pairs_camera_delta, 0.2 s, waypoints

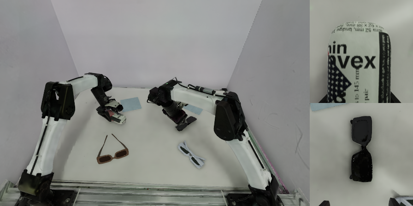R 120 80 778, 37 45 81, 63 52 -58, 65. L -245 78 871, 36 82 44, -45 56 -69, 58. Camera 679, 1 -76 -66

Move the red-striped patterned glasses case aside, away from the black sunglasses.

R: position x=+0 y=+0 z=+0 rotation rx=+0.1 ry=+0.0 rz=-0.1 grip=-1 | L: position x=+0 y=+7 z=+6 grip=-3
